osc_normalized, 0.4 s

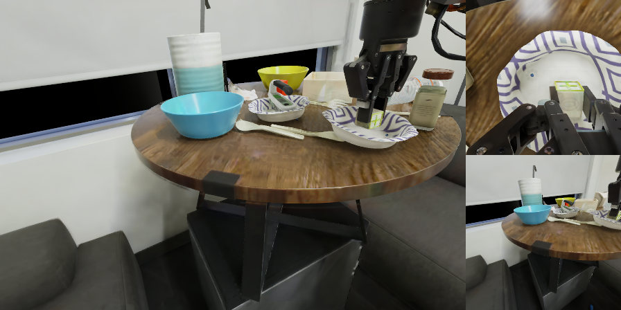R 350 91 52, -3 1 -100, 18 98 1, 29. Camera 174 497 187, 74 -48 -47, -57 -82 -6

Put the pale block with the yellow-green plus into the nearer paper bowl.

[0.003, 0.000, -0.055, 0.006, 0.001, 0.006, 0.99]
